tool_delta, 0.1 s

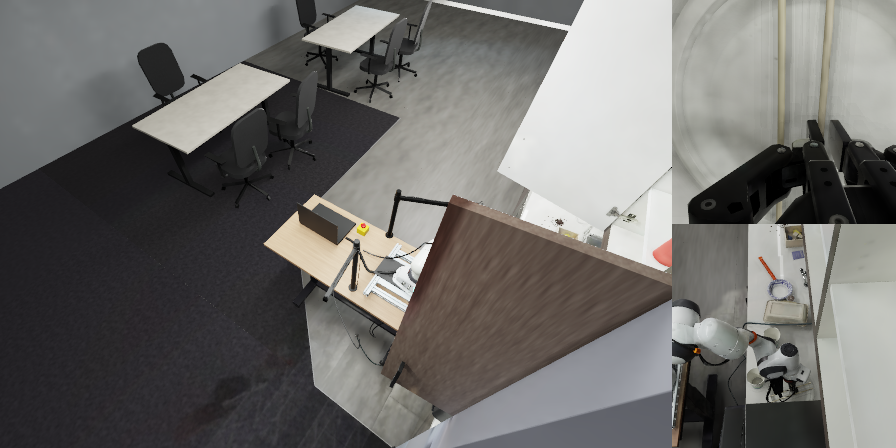R 999 1853 544, -5 99 -16, 31 17 93, 13. Camera 1880, 0 78 62, 100 0 0

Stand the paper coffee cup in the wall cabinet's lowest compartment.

R501498491500500500499
